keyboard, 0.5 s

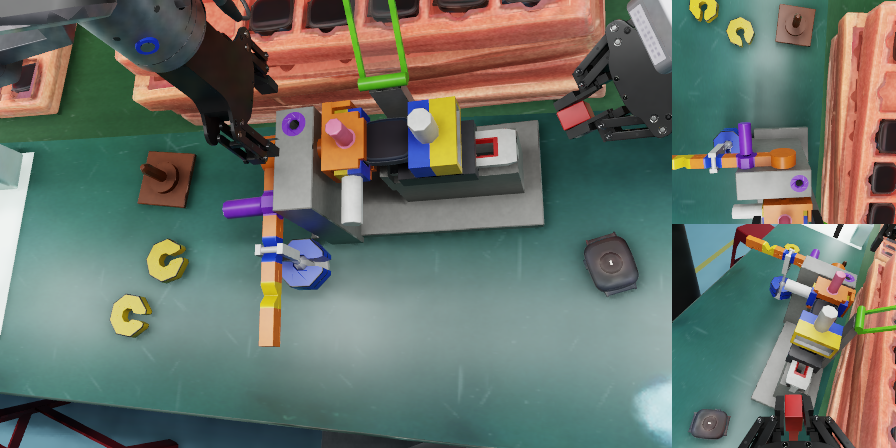R 14 523 207, -80 58 -14, -30 -19 94, 16. L -229 463 217, 0 100 0, 2 0 100, 49. Camera 696, -33 92 24, 94 34 0

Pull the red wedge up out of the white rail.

R> d47 f61 w5 i23 q21 l30 x16
